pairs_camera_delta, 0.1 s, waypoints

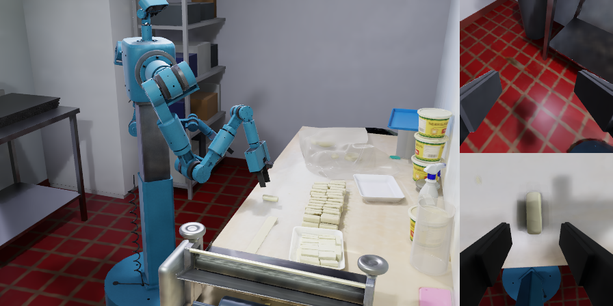R 143 118 1993, 27 94 23, -38 32 -87, 46. L -7 -22 2821, 67 56 48, 34 34 -88, 72. Base. Head -46 49. Camera 876, 0 -94 -34

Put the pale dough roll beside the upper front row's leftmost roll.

R: position x=+17 y=+21 z=+9 rotation rx=-0.1 ry=+0.0 rz=+0.1 grip=-12 | L: position x=+0 y=+1 z=+0 rotation rx=-0.1 ry=+0.0 rz=+0.0 | head pan=+0.1 tilt=-0.1
